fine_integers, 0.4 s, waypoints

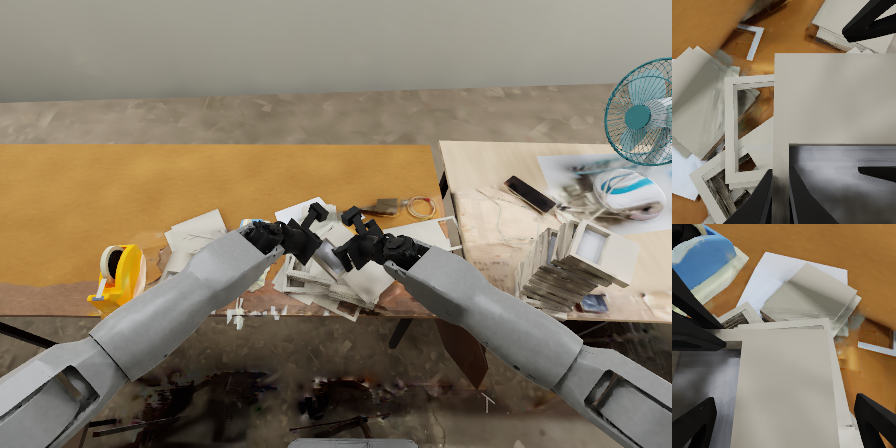R 604 35 144, 56 53 -64, 69 -73 0, 86. L 606 113 137, 44 -48 -76, -74 -68 1, 9. Base. Head 0 56. Camera 159 61 887, 56 0 -83, 0 -100 0
60372,3530,14384,-24086,-9553,-11221,8554,60613,11329,13680,24774,-10836,9172,934,0,0,0,0,9799

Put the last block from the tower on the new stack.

60297,3559,15574,-24037,-9536,-11271,8660,60586,11243,13748,24753,-10834,9177,0,-9,-2,-3,0,9799
